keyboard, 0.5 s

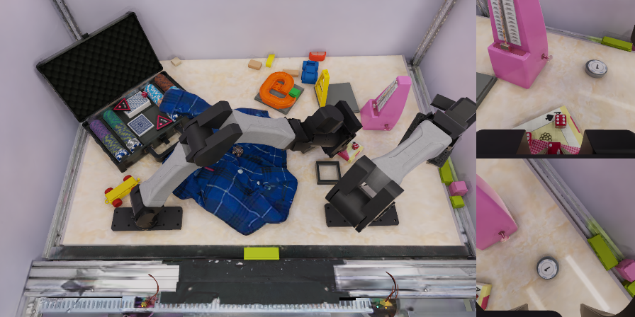R 465 834 460, 31 84 44, 82 0 -57, 64. L 290 912 537, 80 54 28, 34 -2 -94, 13. Camera 950, -3 88 48, 100 3 0

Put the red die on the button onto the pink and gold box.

R> x1 L> d1 x13
